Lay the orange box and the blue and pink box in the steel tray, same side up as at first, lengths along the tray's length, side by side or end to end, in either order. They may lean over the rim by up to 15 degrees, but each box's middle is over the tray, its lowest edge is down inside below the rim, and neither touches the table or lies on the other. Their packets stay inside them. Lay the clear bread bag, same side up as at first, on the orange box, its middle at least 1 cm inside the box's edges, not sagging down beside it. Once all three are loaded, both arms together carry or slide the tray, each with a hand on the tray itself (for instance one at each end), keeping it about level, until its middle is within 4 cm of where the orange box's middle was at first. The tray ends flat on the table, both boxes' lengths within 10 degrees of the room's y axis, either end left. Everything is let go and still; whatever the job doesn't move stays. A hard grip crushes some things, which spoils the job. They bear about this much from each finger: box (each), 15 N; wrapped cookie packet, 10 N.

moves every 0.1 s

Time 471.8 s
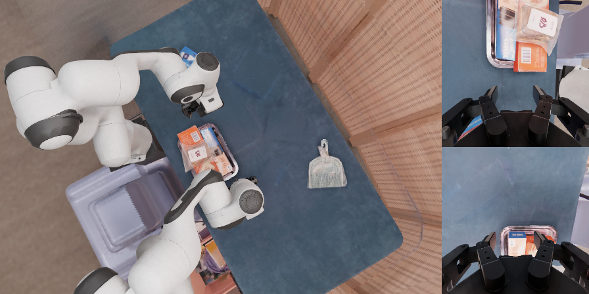C584 R516812245493599512413499451066e448680179 L478811315484596475416474453064e399680293

R501499500500500499523 L501499499500500500525
R500499500500500500514 L500499499500500500516
L500499499500500500507
hold
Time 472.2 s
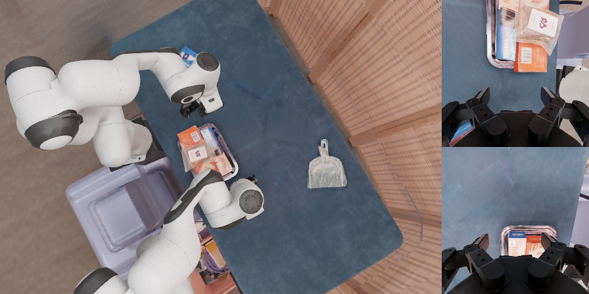C584 R516812245493599512413500451085e448680179 L478811315484596476416474453085e399680293

hold
hold
hold
hold
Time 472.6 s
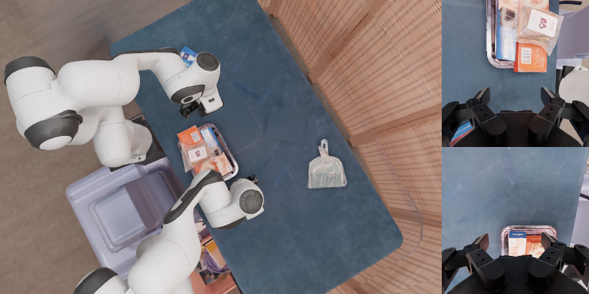C584 R516812245493599512413500451085e448680179 L478811315484596476416474453085e399680293

hold
hold
hold
hold
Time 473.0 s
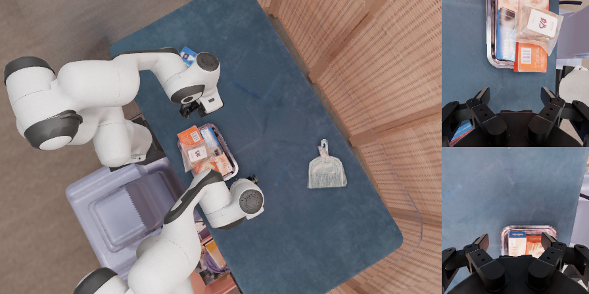C584 R516812245493599512413500451085e448680179 L478811315484596475416474453085e399680293

hold
hold
hold
hold
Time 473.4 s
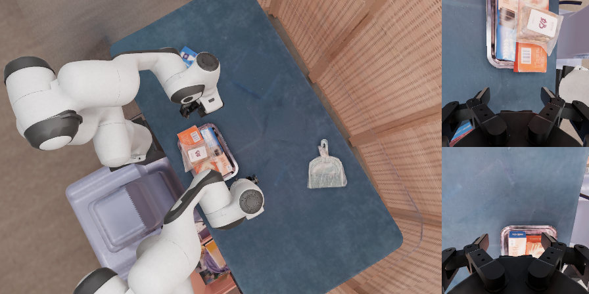C584 R516812245493599512413500451085e448680179 L478811315484596475416474453085e399680293

done
